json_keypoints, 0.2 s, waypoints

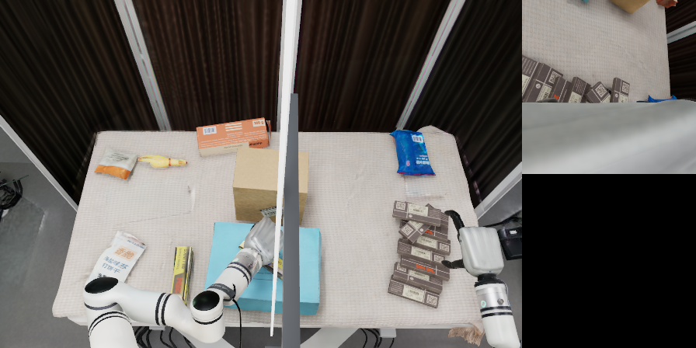R 365 -401 202, 48 51 -71, 83 1 56, 106, tips -24 62 142, -31 155 142, -31 76 88, -43 78 70, -59 76 60. L 339 33 151, 4 5 -100, 77 -63 0, 59, tips 0 83 130, 17 130 150, 19 75 87, 34 77 76, 49 78 63. Camera -33 17 1200, 49 2 -87, 3 -100 -1
{"right": {"points": [307.3, -462.3, 287.1, 313.3, -401.9, 165.9, 417.3, -401.0, 237.1], "thumb": [-24.3, 62.2, 142.1], "index": [-31.1, 155.1, 141.9], "middle": [-30.7, 75.9, 88.4], "ring": [-42.9, 78.0, 69.9], "little": [-58.9, 75.9, 60.5]}, "left": {"points": [334.0, 27.4, 270.7, 369.5, 8.2, 150.9, 308.0, 58.6, 150.9], "thumb": [0.3, 83.1, 129.8], "index": [16.6, 129.7, 149.9], "middle": [19.3, 75.4, 86.8], "ring": [33.9, 76.7, 75.5], "little": [49.0, 78.5, 62.9]}}

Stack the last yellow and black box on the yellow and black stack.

{"left": {"points": [328.3, 16.0, 266.4, 368.2, -2.8, 146.8, 299.8, 49.4, 146.7], "thumb": [0.3, 83.4, 129.4], "index": [16.7, 129.2, 149.8]}}
